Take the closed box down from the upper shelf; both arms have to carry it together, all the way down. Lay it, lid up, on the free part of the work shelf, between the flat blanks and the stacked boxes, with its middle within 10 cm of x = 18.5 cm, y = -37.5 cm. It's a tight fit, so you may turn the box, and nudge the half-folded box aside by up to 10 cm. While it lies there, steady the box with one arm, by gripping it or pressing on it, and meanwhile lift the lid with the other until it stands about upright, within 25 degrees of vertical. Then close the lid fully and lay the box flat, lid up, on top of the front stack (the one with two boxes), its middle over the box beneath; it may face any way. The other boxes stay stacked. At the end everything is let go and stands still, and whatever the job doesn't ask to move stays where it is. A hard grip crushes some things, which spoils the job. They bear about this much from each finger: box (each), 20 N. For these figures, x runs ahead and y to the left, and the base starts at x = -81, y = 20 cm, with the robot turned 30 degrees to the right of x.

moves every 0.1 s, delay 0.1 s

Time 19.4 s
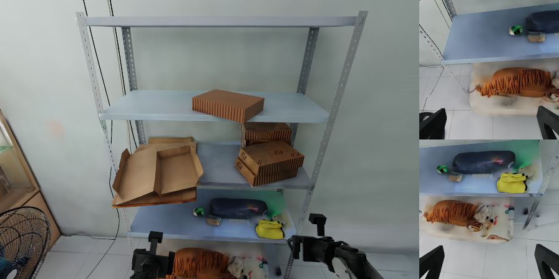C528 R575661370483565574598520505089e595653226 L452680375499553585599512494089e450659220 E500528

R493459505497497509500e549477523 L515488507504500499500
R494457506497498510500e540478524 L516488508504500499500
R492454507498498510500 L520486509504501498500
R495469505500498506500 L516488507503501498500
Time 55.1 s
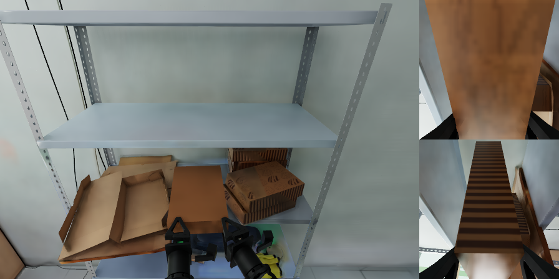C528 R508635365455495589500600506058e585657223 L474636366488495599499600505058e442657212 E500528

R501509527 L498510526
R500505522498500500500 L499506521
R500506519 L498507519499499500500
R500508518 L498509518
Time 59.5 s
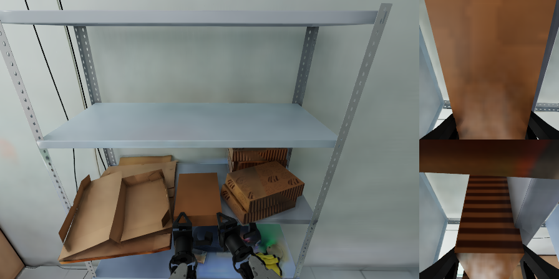C528 R506662394455499589500600501058e571654244 L472662394488499599499600501058e452656235 E500528

R501499501500500500531 L499500500499501500530
R501499500500500500521 L500497500500500500519
L501496500
L501497500
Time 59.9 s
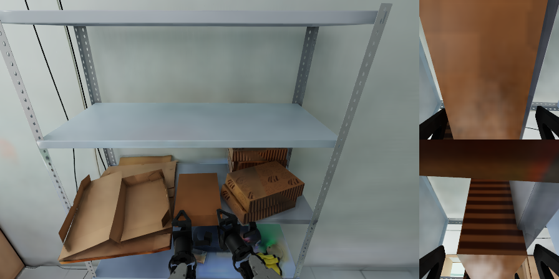C528 R506661394455498589500600502087e571654244 L472664394488501599500600499086e452656234 E500528

L501498500
L501498500
R500499488 L502498488
R501498476 L502497476
R501498470 L502498470500500499500
R502505471 L502503470498501497500
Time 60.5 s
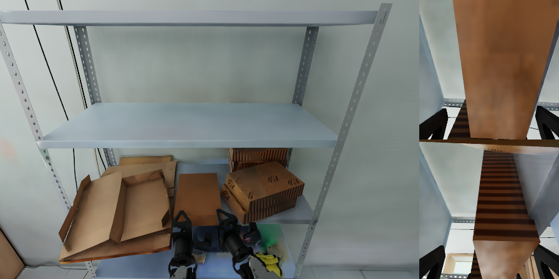C528 R506658388455496589498600503087e572655240 L473660388488499599501600501086e451657230 E500528

R503506482 L504501478497502491500
R502501491 L506496485496502486500
R500500497 L506494490496502483500
R500497500 L508491492496502482500
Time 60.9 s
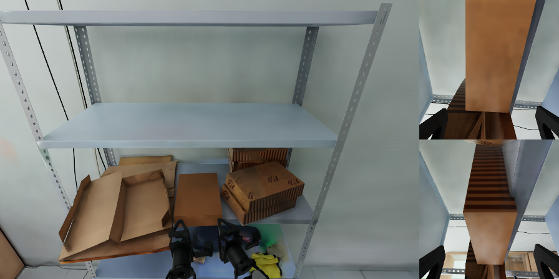C528 R506661383455498589498600501087e574656234 L473661381491506599516599495086e452658222 E500528

L511492491496502482500
L511495490495502482500
R501499500 L509495491495502482500
L507494493496503482500
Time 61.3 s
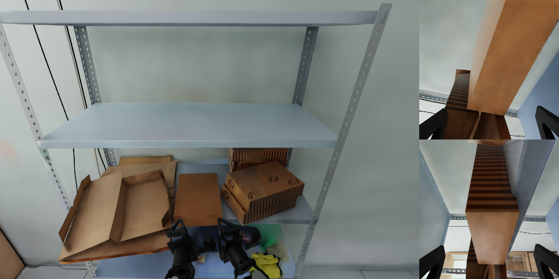C528 R506661383455498589498600501087e574656234 L477659379496514599540591488086e457658219 E500528

R503499500500501499495 L505495494496502482500
R503499500500501500495 L504496494496502482500
R504498500500501500495 L504497495496502482500e504499496
R504499500500501500495 L503498496496503482500e501499497
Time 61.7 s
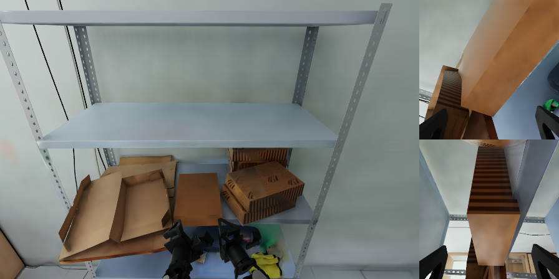C528 R507661383456498590499600501082e574656234 L479657377504519598561577482086e461658217 E500528

R506498500500502500495 L499499497495503483500
R508499501500502500495 L494500498495502483500
R509500501500502500495 L495500499496501482500
R510501501500503500495e497500495 L500501499496502482500e500499501
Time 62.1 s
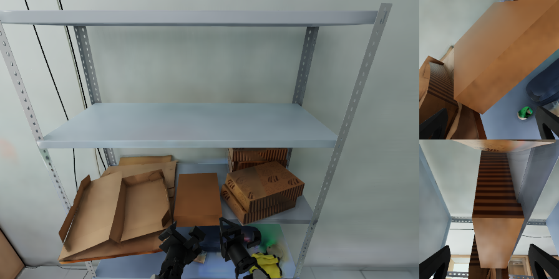C528 R509660384458498591499600502074e574656234 L476657376512524596577559476086e462658216 E500528

R510501500499503500495e496500494 L499502500496503482500e495499502
R509500500499503501495 L494503501495503483500
R506499500500502501495 L488502502496501485500
R505498500500502501495 L492501502496501485500
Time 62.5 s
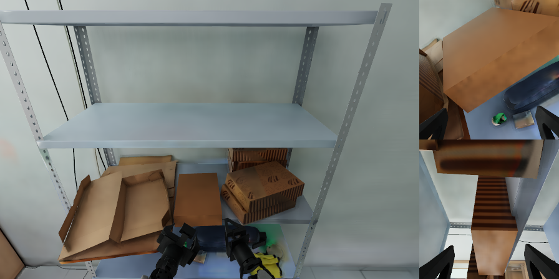C528 R513660384461499592500600501067e575657233 L474658376521526594588537470086e463658217 E500528

R505498500500502500495 L499500502497502488500e494499504
R506498500500502500495 L500500502497502488500e491499504
R506499500500502500495 L495501502497502487500
R507500500499502501495 L490502503497501490500
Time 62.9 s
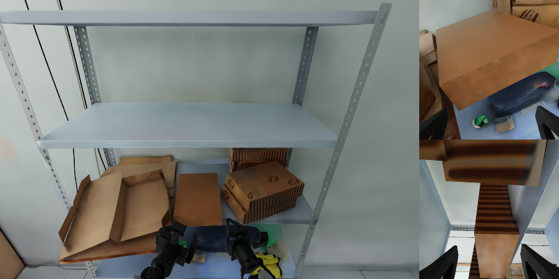C528 R515659385463498593500600502059e575657232 L474659376529525592592518466086e462658218 E500528

R504501500499501501495 L496500502499500495500
R501500499500500500495 L503498501e495499501
R500500499500500500495 L505498500e495499500
R499500499500500501495 L503499500
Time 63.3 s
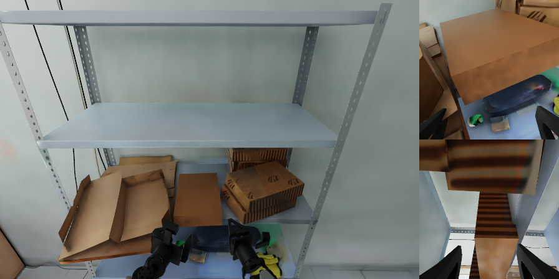C528 R516659385464498593500600502052e575657232 L474659376531525592593513465086e462658219 E500528

R499500499500500501495 L498499500
R499500499500500500495 L498499500
R500500500500500500495
R500500500500500500495
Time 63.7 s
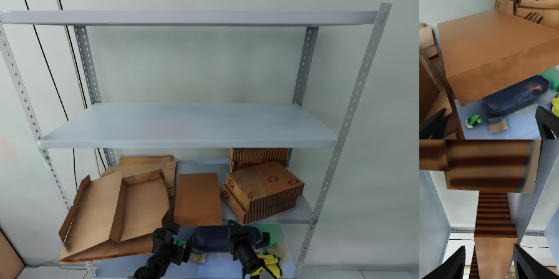C528 R516660385464498593500600502044e575657232 L473659377531525592593513466086e461658219 E500528

R499499500500500500495
R500498500500500500495
R500499500500500500495
R500500500500500500495
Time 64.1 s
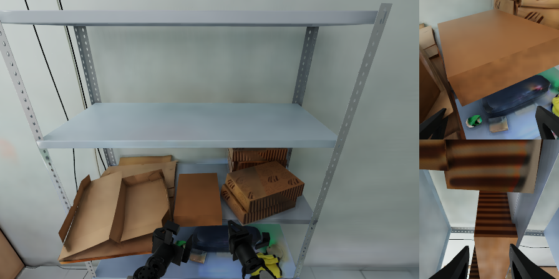C528 R516660385464498593500600502037e575657232 L473659377531525592593514466086e461658219 E500528

R500499500500500500495
R500499500500500500495
R500499500500500500495
R500499500500500500495
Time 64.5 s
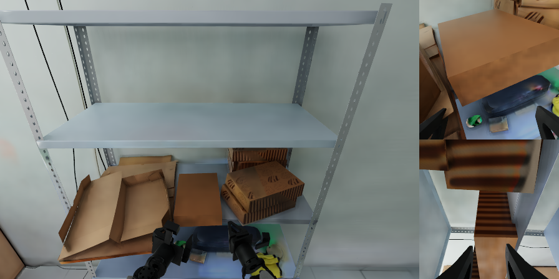C528 R516660385464498593500600502030e575657232 L473659377530525592593514466086e461658219 E500528

R500499500500500500495
R500499500500500500495
R500500500500500500495
R500499500500500500495
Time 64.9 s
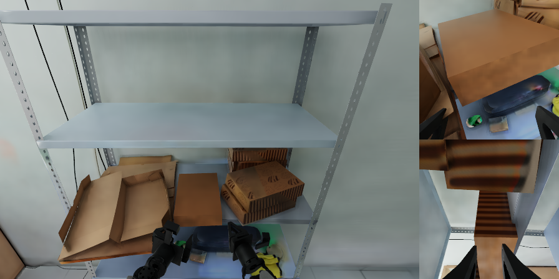C528 R516660385464498593500600502022e575657232 L473659377530525592593514466086e461658219 E500528

R500499500500500500495
R500499500500500500495
R500499500500500500495
R500499500500500500495
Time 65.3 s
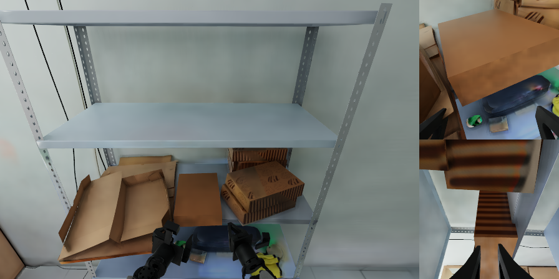C528 R516660385464498593500600502015e575657232 L473659377530525592593514466086e461658219 E500528

R500499500500500500495
R500499500500500500495
R500499500500500500495
R500499500500500500495
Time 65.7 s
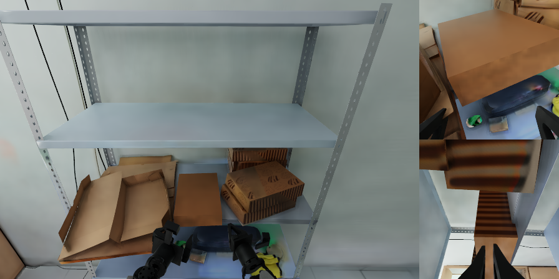C528 R516660385464498593500600502003e575657232 L473659377530525592593514466086e461658219 E500528

hold
hold
hold
R497499512 L502499512
R494500525 L503499524
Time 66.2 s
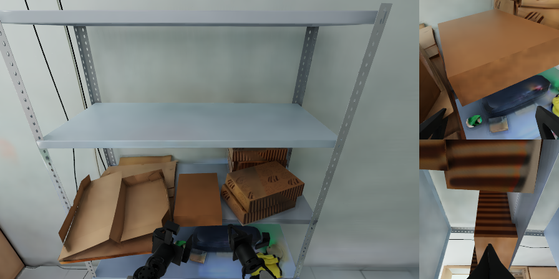C528 R516660385464498593500600502000e574656234 L473660377530525592593514466086e461658221 E500528

R493499532 L504497532
R492491533 L503494533e493495533
R491490524 L504495525e492496525
R490495516 L506496518
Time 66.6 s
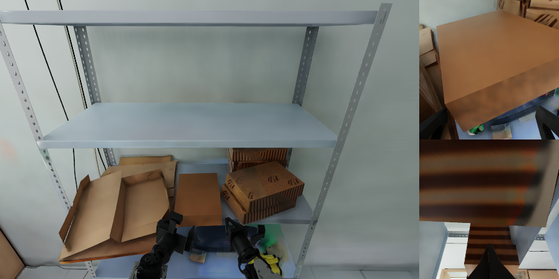C528 R514660396465498594500600502000e570655241 L476659389531525592593513465086e460657229 E500528

R489497506 L503497509
R488500499 L506498502
R486500496 L509499499
R486500495 L511500498e497499499
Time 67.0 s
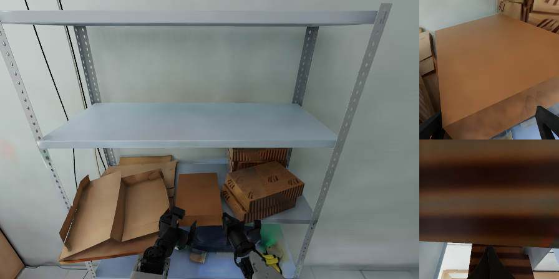C528 R511659398465498594500600502000e568654244 L475659391528525593593514467087e459657232 E500528

R489489496499499496500 L510500499e495499500
R491478497498499492500 L510500498499503500500
R490466497499498489500 L511500497499504499500
R491460498501498488500 L512500497499504499500
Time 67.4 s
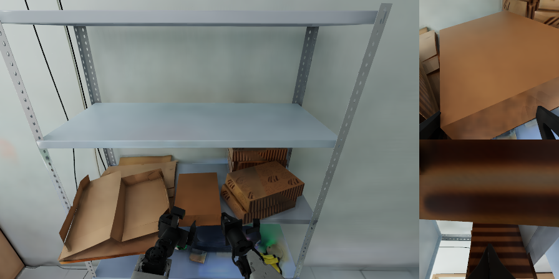C528 R510656397467506594509600497000e569654245 L474659391526525593594516469087e458657232 E500528

R490457499501496487500e508496511 L513500498500503498500
R488455500500494487500e507494515 L512499498500503498500
R483456500499491487500 L510499498
R481459499498489487500 L509499498
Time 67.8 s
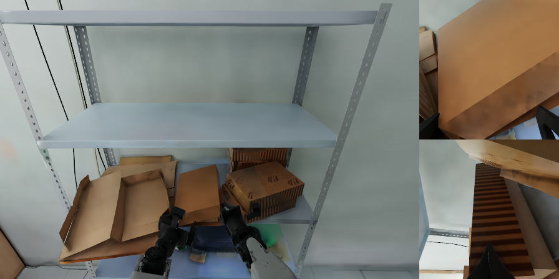C528 R509642397465514593527596496000e573652250 L475660391528525593593515468087e457657232 E500528

R478461499497489486500 L507498499
R476464498497490486500 L505498500e496499500
R471466497497491487500 L503498500e494499500
R468469496497492487500
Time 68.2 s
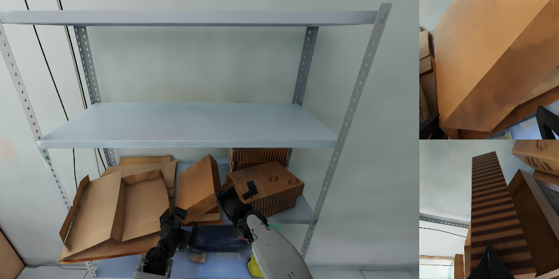C528 R504627398460525588545589495000e575648260 L478659391529525592593514466088e458657232 E500528

R466473495497495487500e482488524 L498500499
R464476495498497486500e476489522 L499500499
R462478495499498488500
R464483494499497490500 L498499501
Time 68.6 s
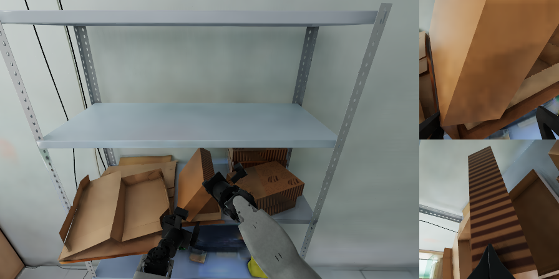C528 R494616398464534587561579494000e570643269 L478659390530525592593514466088e457657232 E500528

R472490496498498492500
R485499498498499495500 L498499500
R487501498498499495500 L497500500
R488502498498499494500e488497502 L496499501
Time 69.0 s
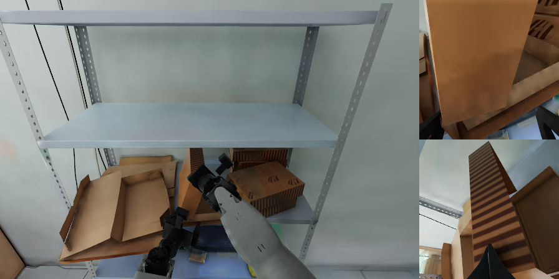C528 R487612397466536587566575494000e564640273 L479659390531525592593514465088e457657232 E500528

R487502498498499494500e486497503 L496500501
R486502497498499496500 L496500501
R489503498498500496500 L496499501
R490503498498500496500 L497499500
